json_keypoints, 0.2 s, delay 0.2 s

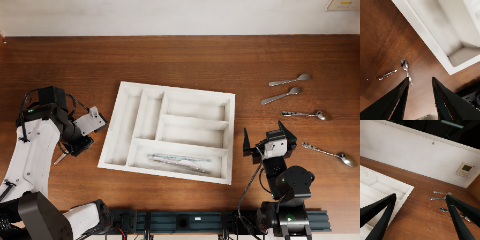R 247 -225 180, 99 11 -9, 13 -96 25, 94. L 232 319 106, 12 5 -99, -73 -67 -12, 46. Camera -5 10 813, 40 0 -91, 0 -100 0
{"right": {"points": [127.9, -239.0, 190.9, 239.1, -170.6, 166.5, 254.2, -279.9, 194.4]}, "left": {"points": [217.6, 313.9, 225.4, 207.3, 297.2, 102.5, 255.9, 341.6, 110.2]}}

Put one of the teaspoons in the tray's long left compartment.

{"right": {"points": [127.9, -239.0, 190.9, 239.1, -170.6, 166.6, 254.2, -279.9, 194.5]}, "left": {"points": [221.6, 398.8, 207.0, 216.0, 380.3, 83.9, 254.1, 435.1, 92.3]}}
